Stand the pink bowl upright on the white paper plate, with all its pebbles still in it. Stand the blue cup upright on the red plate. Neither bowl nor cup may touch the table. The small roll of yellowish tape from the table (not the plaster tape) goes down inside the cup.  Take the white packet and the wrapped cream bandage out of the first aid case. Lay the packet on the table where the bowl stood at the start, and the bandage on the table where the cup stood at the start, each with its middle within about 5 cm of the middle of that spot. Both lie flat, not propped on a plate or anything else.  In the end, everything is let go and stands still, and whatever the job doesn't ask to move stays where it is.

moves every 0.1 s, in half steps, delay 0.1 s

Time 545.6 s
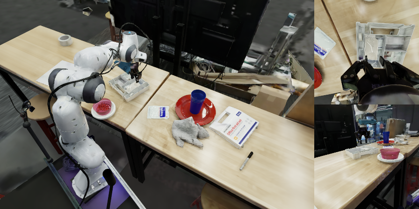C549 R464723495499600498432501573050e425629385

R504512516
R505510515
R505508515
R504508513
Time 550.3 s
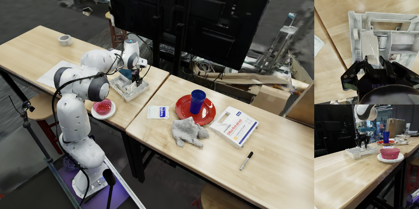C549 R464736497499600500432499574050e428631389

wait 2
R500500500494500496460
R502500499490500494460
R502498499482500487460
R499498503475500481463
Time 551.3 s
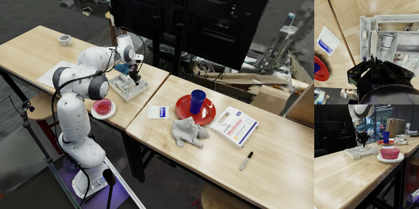C549 R466731493517597484434523571006e427632391

R497488521459502471494
R505470524460502469495
R510426529466504472495
R509390531476504479495
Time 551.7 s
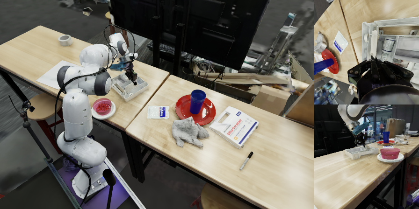C549 R464730492532588465439547564005e427637400

R511408530485504487495
R511438526493502495495
R511472521
R513494516
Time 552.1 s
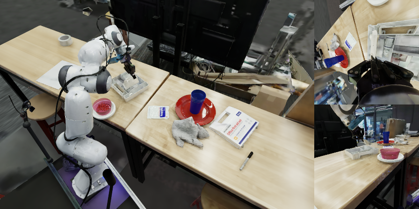C549 R464718494538583459444556562005e426640405

R512498514494500501495
R509498513
R508494516
R505492515
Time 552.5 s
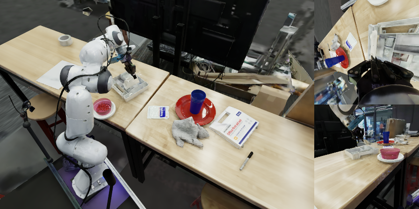C549 R465718494537582457445557561005e426641406

R503490510
R502490504
R500492500
R501496497
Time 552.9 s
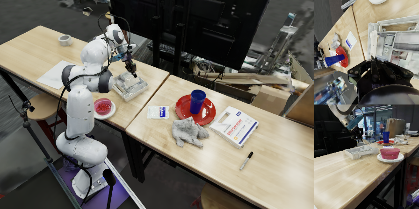C549 R465717496537582457444557560005e427643408

hold
R500502496
R498502496
R498502496
R498502496
R498502496
R498502496
R498502496
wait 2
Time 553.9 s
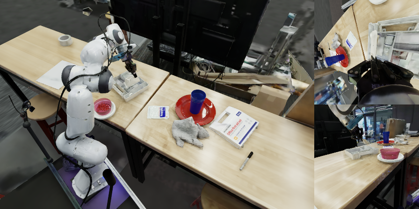C549 R465717496537582456444557560005e427643408

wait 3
R530498492499506498495
R558500487499512498495
R584502480496520497495
R572502484496516497495
R575504489495518498495
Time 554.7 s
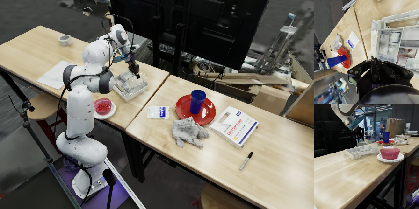C549 R472717493536581454448558562005e428643408

R577506493495518498495
R587508495493522499495
R569510499495516498495
R574512501495518498495
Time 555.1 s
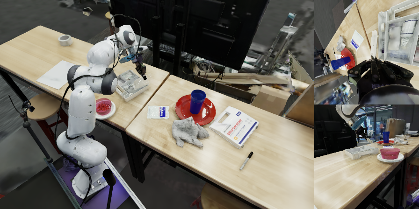C549 R483717489533580450455560566005e432645409

R580512498493518499495
R589510495493522499495
R572510500494518501495
R576514500494518501495
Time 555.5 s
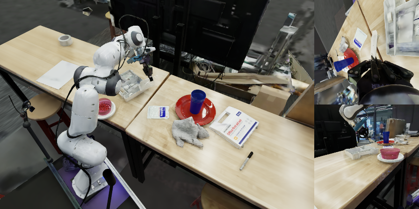C549 R494718487530578445462563568005e436649413

R580516498493522499495
R588516496492524497495
R588534492493522499495
R580550491494516501495
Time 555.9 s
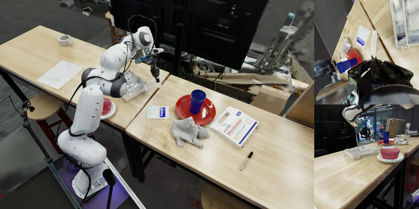C549 R505718484525576440470565570005e441656417

R568556493496512502495
R547556495496508502495
R530550498
R521544501
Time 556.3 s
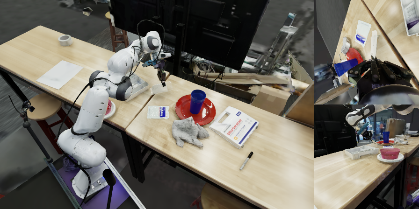C549 R514725481521575437474567570005e446663420

R515538504
R514534502
R513534500
R513534498
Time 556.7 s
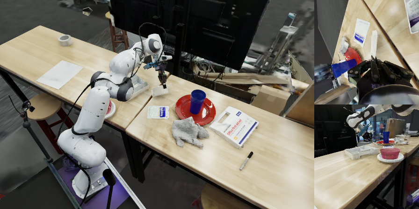C549 R515729481520574436474567570005e447665420

R513534498
R511534499
R509528500
R507522501
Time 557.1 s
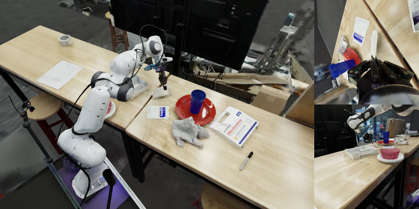C549 R516732480520574436473567569005e447665420

R507518501
R506516504
R506514504
R506514504
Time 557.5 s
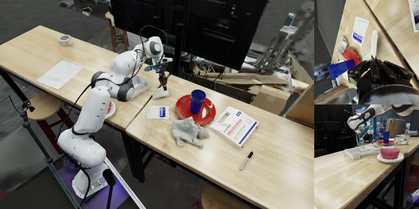C549 R516733480520574436473567569005e448665420

R505514502
R505512502
R503508501
hold
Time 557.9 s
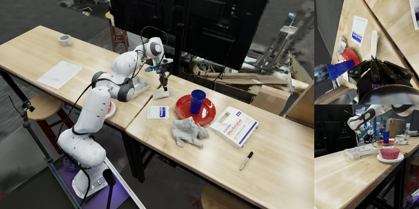C549 R517735480520575437475567570005e448665420

hold
R499498503
hold
hold
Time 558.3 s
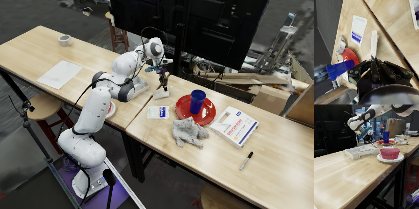C549 R517735480520575437475567570005e448665420

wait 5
R500498500500500500530
R500498500500500500530
R500498500500500500529
R500500500500500500519
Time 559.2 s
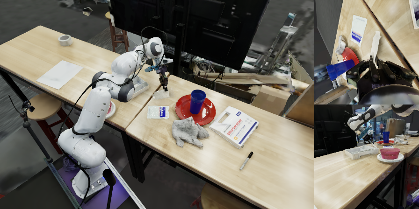C549 R517735481521575437475566570021e448665420

R499500498500500500509
hold
hold
hold
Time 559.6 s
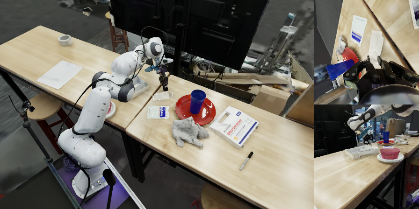C549 R517735481521575437475566570035e448665420

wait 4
R490504521
R484508544
R479472557
R480448559
R484440548
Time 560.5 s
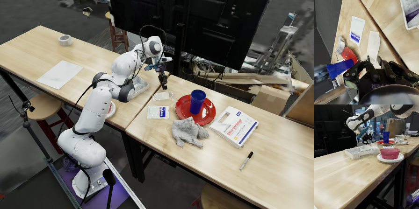C549 R515733485521575437475566571035e448669423

R488414542504494498500
R494438528504494498500e487592540
R496460518e490570530
R496486509
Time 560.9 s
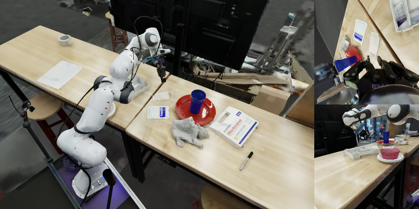C549 R513721490524575438476566571035e446678428

R503506501501500506500
R504514496501502506500
R503512496499500507500
R497506499
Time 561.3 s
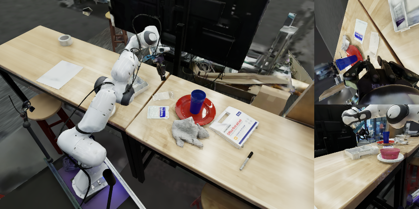C549 R513720491524575439476566572035e446683430

R495502498
R496500500
R495500503
R497500504
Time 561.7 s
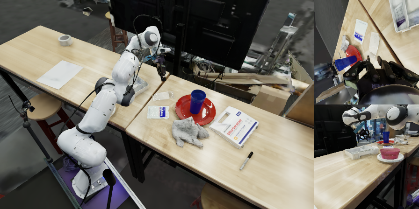C549 R513721490522576439474565571035e446685430

hold
hold
hold
hold
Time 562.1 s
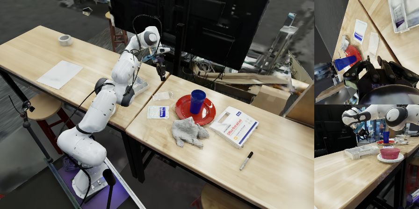C549 R513721491523576439474565571035e445686431

hold
hold
hold
hold
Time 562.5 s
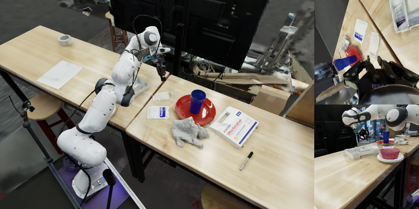C549 R513721490523575438474566571035e445686431

hold
hold
hold
hold
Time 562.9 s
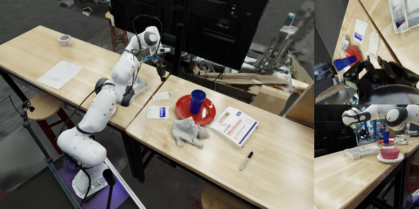C549 R513721491522576439474565571035e445686431

hold
hold
hold
hold
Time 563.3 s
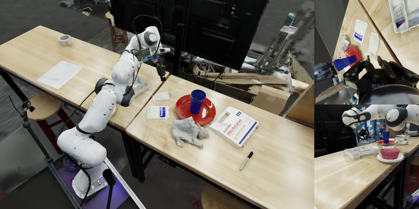C549 R513721491522576439474565571035e445686431

hold
hold
hold
hold
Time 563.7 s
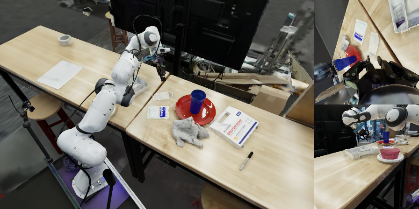C549 R513721491522576439474565571035e445686431

hold
hold
hold
hold
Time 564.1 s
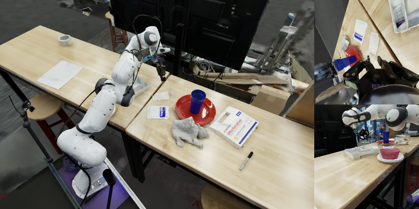C549 R513721491522576439474565571035e445686431

done
